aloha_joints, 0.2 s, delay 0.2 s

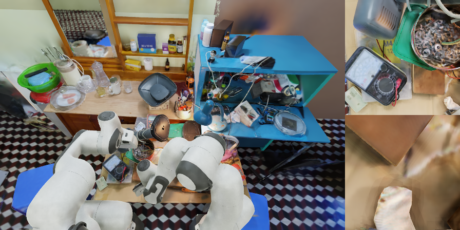R joints 36 21 20 -148 -15 160 79, 201 95 41, -10 -8 -99, 58 -82 1, 46. L joints 0 -37 -1 -159 0 121 45, 325 258 307, -2 1 -100, -1 -100 -1, 78. Camera -112 -23 1149, 63 0 -78, 2 -100 2
[0.008, -0.654, -0.016, -2.781, 0.000, 2.103, 0.790, 1.00, 0.632, 0.373, 0.345, -2.581, -0.266, 2.799, 1.385, 0.59]

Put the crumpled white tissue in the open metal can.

[0.008, -0.654, -0.016, -2.781, 0.000, 2.103, 0.790, 1.00, 0.669, 0.461, 0.302, -2.538, -0.297, 2.836, 1.410, 0.59]
